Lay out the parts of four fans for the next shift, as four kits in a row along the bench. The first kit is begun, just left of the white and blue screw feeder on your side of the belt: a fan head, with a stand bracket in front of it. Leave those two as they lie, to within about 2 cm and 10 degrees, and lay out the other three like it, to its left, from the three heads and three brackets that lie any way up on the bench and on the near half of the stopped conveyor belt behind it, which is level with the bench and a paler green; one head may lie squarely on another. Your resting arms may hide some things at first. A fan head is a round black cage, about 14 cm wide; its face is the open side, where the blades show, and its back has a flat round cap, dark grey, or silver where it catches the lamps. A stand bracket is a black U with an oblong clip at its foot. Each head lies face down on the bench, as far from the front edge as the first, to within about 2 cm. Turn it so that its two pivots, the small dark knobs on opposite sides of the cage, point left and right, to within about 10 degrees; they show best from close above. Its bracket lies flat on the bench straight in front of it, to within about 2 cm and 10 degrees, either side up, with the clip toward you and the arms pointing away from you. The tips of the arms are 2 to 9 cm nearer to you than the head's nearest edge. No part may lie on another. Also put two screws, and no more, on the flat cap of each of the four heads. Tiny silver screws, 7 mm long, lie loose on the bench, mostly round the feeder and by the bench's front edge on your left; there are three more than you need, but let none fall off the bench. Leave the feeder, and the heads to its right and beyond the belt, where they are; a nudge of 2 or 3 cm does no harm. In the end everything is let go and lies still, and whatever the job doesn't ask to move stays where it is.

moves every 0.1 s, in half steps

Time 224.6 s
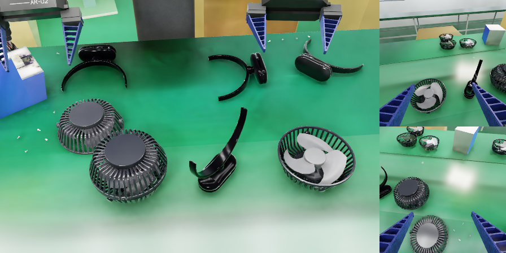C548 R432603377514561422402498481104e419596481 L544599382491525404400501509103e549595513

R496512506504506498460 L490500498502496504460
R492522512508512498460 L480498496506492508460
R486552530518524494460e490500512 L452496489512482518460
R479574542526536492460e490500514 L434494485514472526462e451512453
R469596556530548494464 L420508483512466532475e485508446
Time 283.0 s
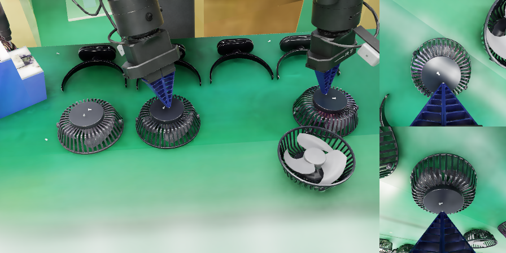C548 R487640390520594474578501563003e423587454 L572641399513597480422498437002e595555466

R508516502e480490486 L502504498500498498514
R498510500 L500502500500498500512
R498506502500500500514 L502500500500500500508
R498504502500500500512
R498502502500500500507e488494492 L504498498
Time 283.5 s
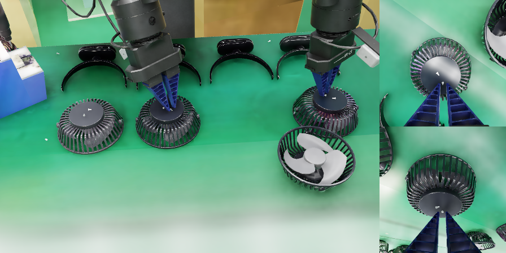C548 R488641390520594474577501564013e421586452 L572641399513597480422498437013e595555466

Re488492492 L504498498
hold
hold
hold
hold
R498496500 L500492498
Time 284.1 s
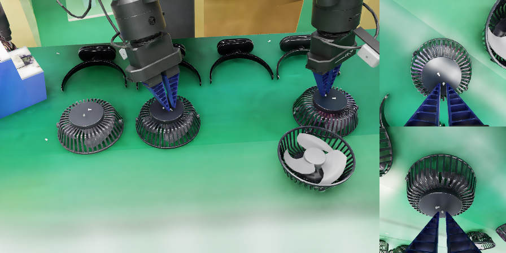C548 R488641390520594474577501564013e419585451 L572641399514597480423498437013e594555465

R498490500 L498484496
R498480498 L488470472498506500500
R498474498 L483462450498510500500
R498476496 L471464420498516500540
R500482498e488486482 L465470402498520500540
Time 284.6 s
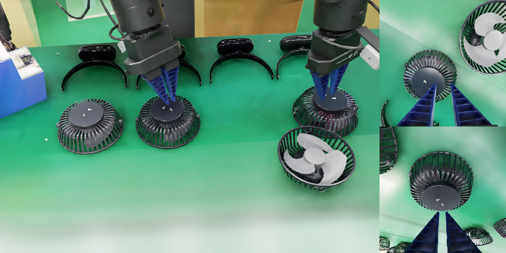C548 R488637390520594474577501564013e419585450 L568634387512597478416498445037e589554457

R498492498e486486484 L461484393498524498530
R500498498 L463498394500524496511
R500500500 L465504402500520498500
L473504412498516498500
L485506442500510498500
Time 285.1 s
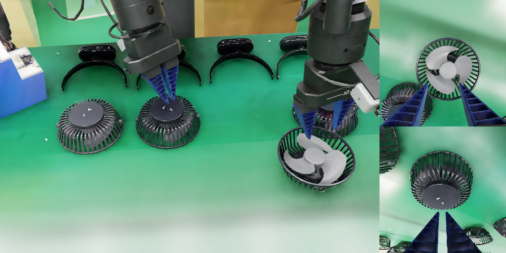C548 R488636390520594474577501564013e418583448 L559633362509596475407499463057e570553440

L490504466500506498500
L498504486
Re494494492 L498504498
Re494494492
hold
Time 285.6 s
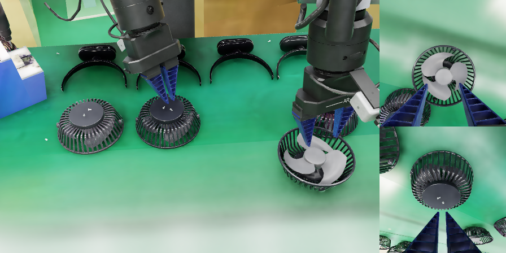C548 R488636390520594474577501564013e417582448 L559633359509596475406500465057e565552437

hold
hold
hold
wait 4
L500506500500494500500
L500510500500490500500
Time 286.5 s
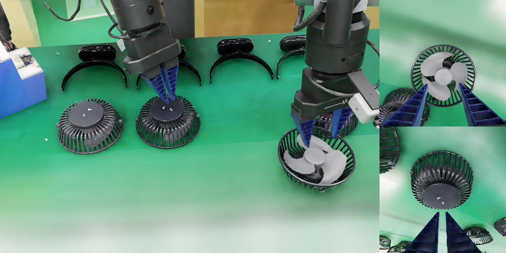C548 R488636390520594474577501564013e417582447 L558634359510596475407500462057e564553436

L500524502500480500500
L500534500500470498500
L498542502500474498500
L500540500498478500500
L506532502500486500500
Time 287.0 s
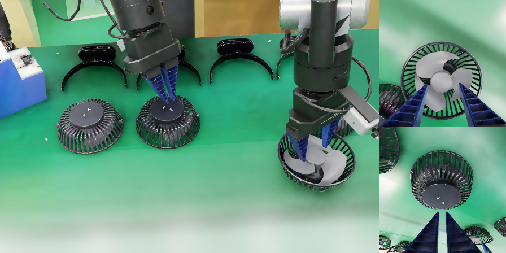C548 R488636390520594474577501564013e417582447 L557644359515596477417500444057e557556435

L504526502
L504514500
L502506500
L504502500500500500460
L500500498500500500460
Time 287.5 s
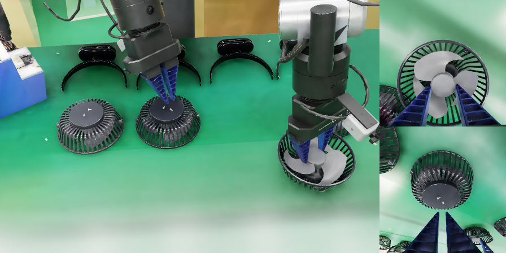C548 R488636390520594474577501564013e417582447 L558647359516596477418500443038e553556434

L500498498500500500471
L500498498500500500482
L500498500500500500482
L500498500500500500482
hold
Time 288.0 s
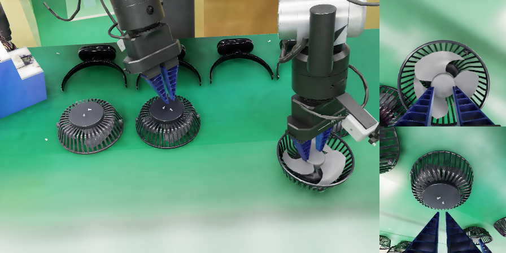C548 R488636390520594474577501564013e417582447 L557646359516596477418500443033e553556434

hold
hold
hold
hold
hold
R504494500500504494540 L498490500
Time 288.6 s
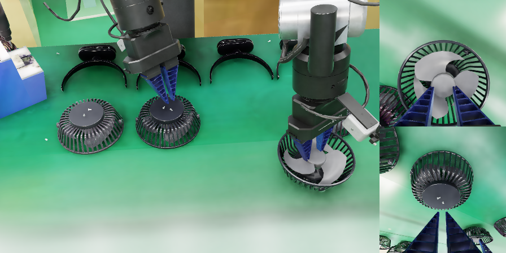C548 R488636390520594474577501564013e417582447 L558646359516596477418500443033e553556434

R508488500502508488540 L498478500498500502490
R516476504504516472540 L490460510496502514490
R524466506505522460540 L482448522494504524490
R528458508509528450535 L472434534487506542490
R534450508513530444518 L461430545483508556490
